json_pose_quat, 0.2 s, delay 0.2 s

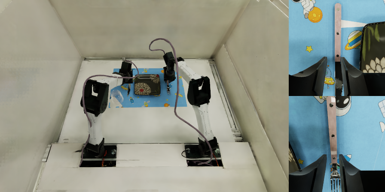R 503 -146 28, 34 -1 -94, -1 -100 1, 24. L 505 158 37, 68 -3 -73, -3 -100 1, 30. Camera -111 43 853, 50 -1 -86, -1 -100 0
{"right": {"position": [0.503, -0.146, 0.028], "rotation": [0.005, 0.985, -0.006, 0.174], "gripper": 0.024}, "left": {"position": [0.505, 0.158, 0.037], "rotation": [0.012, 0.931, -0.012, 0.366], "gripper": 0.030}}

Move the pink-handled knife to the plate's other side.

{"right": {"position": [0.494, -0.146, 0.071], "rotation": [0.001, 0.983, -0.002, 0.183], "gripper": 0.030}, "left": {"position": [0.461, 0.179, 0.102], "rotation": [-0.002, 0.925, -0.002, 0.379], "gripper": 0.094}}
